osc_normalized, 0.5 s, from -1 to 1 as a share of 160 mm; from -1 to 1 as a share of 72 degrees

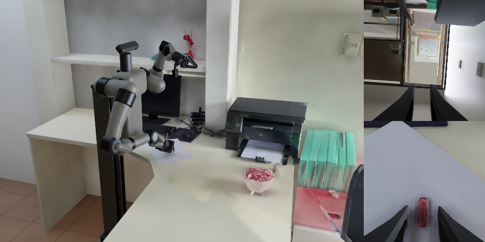R 160 164 18, 9 78 -62, 99 -11 0, 34. L 273 254 498, 92 -1 -38, -1 100 -5, 18. Camera 899 -1577 884, -34 88 -34, 93 36 0

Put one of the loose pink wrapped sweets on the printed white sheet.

[0.087, -0.183, 0.337, 0.003, -0.001, 0.000, 0.22, 0.000, 0.000, 0.000, 0.000, 0.000, 0.000, 0.62]
